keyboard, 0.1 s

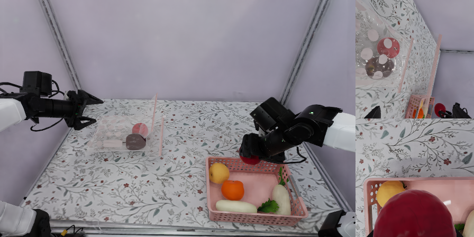R 235 497 406, -17 90 41, 97 22 -8, 67. L -295 424 546, 64 52 56, 47 -85 25, 77. Camera 668, -1 64 76, 100 1 0

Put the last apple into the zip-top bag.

R> a9 w8 i2 q3 j1 x6 L> d6 w6 k1 j4 z4
